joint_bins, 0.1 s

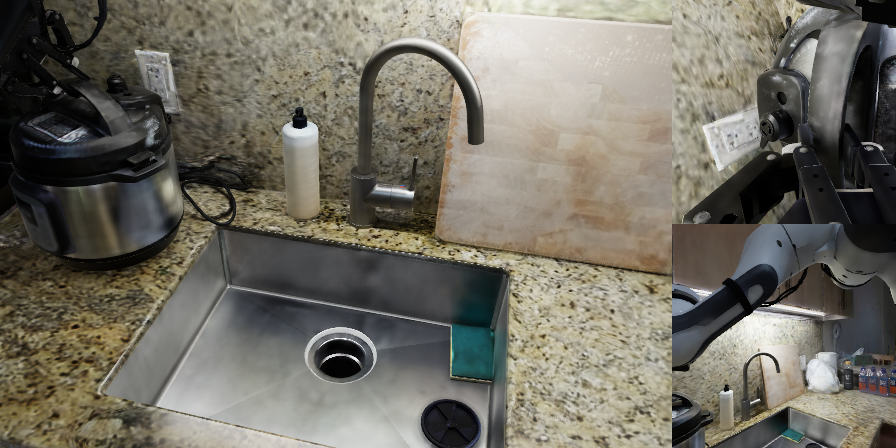R joints 17 15 23 -104 -55 127 0, 619 338 438, 56 -25 -79, -75 26 -61, 25. Camera -55 -287 787, 77 25 -59, 31 -95 0

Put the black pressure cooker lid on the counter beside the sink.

124 124 128 122 128 140 119 1
